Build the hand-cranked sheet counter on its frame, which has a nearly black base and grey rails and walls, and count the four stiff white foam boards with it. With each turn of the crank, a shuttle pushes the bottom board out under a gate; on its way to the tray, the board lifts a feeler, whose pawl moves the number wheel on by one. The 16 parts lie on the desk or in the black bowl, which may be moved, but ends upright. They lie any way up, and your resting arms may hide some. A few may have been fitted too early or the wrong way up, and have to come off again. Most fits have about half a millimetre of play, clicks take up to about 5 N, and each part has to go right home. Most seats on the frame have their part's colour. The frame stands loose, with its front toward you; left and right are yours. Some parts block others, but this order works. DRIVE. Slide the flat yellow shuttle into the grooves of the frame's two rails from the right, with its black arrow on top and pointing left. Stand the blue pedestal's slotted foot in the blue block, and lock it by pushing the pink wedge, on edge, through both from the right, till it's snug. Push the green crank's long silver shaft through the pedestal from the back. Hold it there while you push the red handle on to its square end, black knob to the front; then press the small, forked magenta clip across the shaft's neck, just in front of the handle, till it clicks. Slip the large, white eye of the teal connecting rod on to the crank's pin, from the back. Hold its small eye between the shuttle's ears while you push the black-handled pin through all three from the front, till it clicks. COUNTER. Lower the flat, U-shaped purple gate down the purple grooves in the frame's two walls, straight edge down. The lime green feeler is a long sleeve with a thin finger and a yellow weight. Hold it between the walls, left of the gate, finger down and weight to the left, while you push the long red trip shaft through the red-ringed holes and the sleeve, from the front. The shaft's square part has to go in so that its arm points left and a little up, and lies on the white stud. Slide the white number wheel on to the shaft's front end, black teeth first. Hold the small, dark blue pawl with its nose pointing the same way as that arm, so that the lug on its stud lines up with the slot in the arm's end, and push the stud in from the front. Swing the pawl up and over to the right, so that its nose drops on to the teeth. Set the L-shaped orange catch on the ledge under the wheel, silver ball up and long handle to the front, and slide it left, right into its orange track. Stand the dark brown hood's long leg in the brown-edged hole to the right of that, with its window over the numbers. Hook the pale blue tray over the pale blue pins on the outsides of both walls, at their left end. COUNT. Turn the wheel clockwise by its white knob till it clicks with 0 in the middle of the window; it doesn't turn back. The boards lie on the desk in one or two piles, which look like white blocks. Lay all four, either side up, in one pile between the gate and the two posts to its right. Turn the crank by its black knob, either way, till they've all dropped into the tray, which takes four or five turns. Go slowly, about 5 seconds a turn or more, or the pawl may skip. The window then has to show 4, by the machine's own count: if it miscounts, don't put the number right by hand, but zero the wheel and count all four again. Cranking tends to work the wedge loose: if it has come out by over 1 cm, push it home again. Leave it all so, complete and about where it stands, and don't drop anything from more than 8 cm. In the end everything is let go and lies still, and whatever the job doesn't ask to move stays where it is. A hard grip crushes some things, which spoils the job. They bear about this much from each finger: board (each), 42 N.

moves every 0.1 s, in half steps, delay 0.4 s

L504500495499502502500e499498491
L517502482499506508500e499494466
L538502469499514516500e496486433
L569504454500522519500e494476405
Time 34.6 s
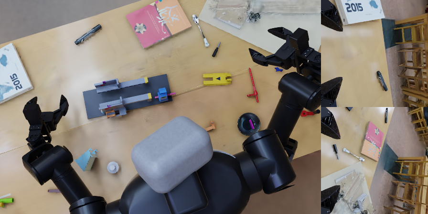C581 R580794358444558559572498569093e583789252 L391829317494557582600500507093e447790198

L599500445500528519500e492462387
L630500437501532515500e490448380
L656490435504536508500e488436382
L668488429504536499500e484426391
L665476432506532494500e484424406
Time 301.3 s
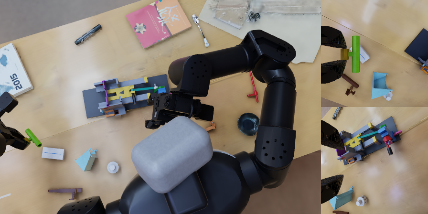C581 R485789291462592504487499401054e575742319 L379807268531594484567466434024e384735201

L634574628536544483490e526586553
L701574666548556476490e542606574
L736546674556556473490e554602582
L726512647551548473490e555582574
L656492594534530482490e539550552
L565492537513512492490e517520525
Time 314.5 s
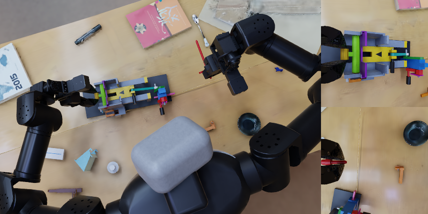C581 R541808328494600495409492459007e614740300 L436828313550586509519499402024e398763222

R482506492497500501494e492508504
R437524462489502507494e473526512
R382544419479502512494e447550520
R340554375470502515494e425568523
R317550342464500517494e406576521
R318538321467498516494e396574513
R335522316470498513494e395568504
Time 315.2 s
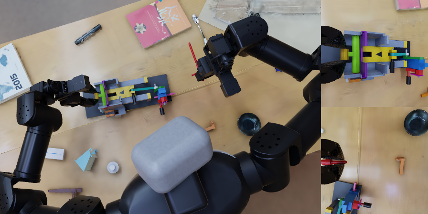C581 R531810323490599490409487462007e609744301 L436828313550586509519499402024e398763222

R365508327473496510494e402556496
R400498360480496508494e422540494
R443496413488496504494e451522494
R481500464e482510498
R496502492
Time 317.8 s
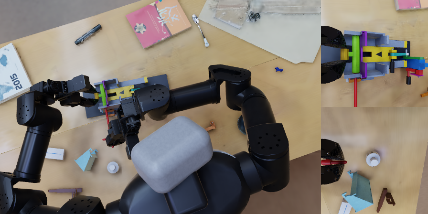C581 R451828266466588467411459482008e557767303 L436828313550586509519499402024e398763222

R497498514
R497500514
R499500510
R497498508
R497498508
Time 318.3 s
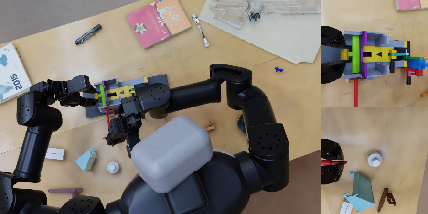C581 R451828267466588467411458482008e558767304 L436828313550586509519499402024e398763222

R499498510
R497498509
R497498509
R497498509
R497498509
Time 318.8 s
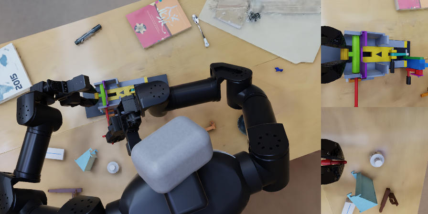C581 R451828269466588467411458482008e558767304 L436828313550586509519499402024e398763222

R497498509
R497498508
R498498506e502492507
R499498504e502492507
hold
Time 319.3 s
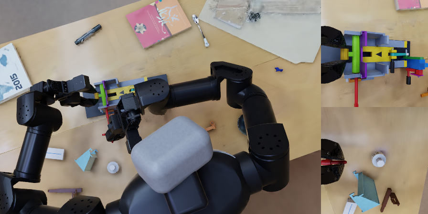C581 R450828271466588467411458482008e557766305 L436828313550586509519499402024e398763222

hold
hold
R497500514
R495500526
R496500524
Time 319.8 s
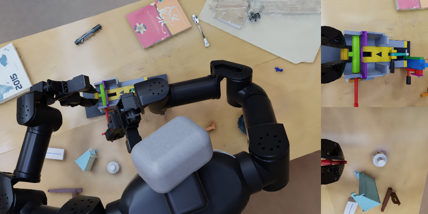C581 R450828271465588467411458482008e557765305 L436828313550586509519499402024e398763222

R495500521
R493500525
R494498523
R495498521
R495500521
R495500521
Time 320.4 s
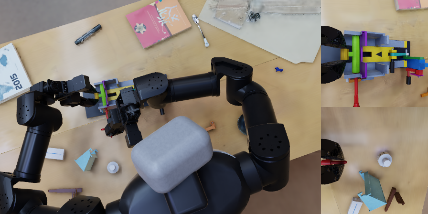C581 R449828276465588467411458482007e557764307 L436828313550586509519499402024e398763222

R495500520
R496500518
R495500520
R497500516
R497498514
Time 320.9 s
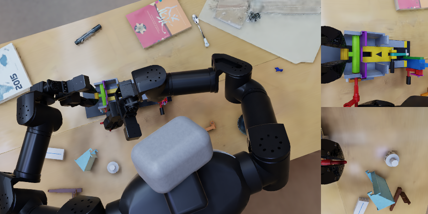C581 R448828282465588468411458482007e556762308 L436828313550586509519499402024e398763222

R495498513
R495500513
R498500512
R499500510e497486509
R497500509e495486509
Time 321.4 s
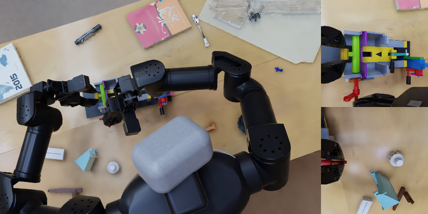C581 R447828286465588468411458482007e554760309 L436828313550586509518499402024e398763222

R497500508
R499500504
R499500504
R499500504
R499500504
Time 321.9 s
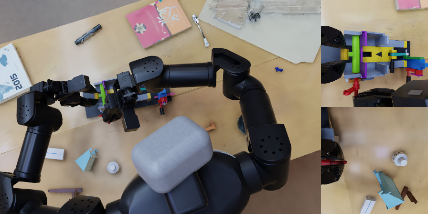C581 R447828289465588468411458482008e553758310 L436828313550586509519499402024e398763222

R498500506
R498500506
R498500506
R498498506
R499498508
